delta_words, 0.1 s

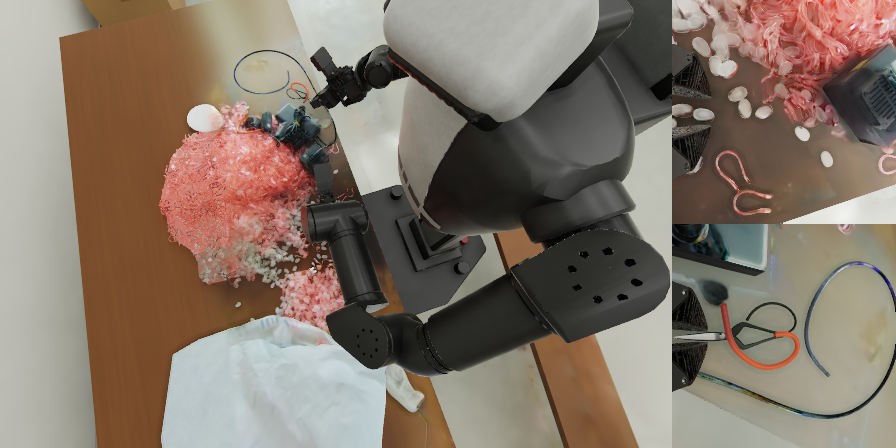R -81 927 730, -51 76 40, 62 1 79, 8. L -34 931 329, -6 91 42, 99 0 13, 21. Camera 943, 0 96 28, 100 0 0

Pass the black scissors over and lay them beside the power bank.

R right 2 down 3 near 1 ccw 1 tipright 1 close 8 L right 2 down 2 near 1 tipaway 0 open 1
